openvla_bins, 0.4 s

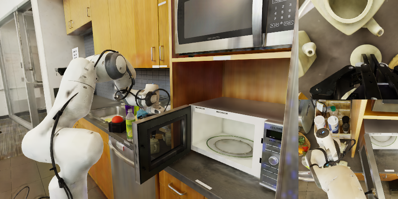R 28 244 1207, 4 98 17, -4 -17 98, 9. Camera 504, -4 -98 -19

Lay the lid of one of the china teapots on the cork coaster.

128 129 128 128 128 128 1
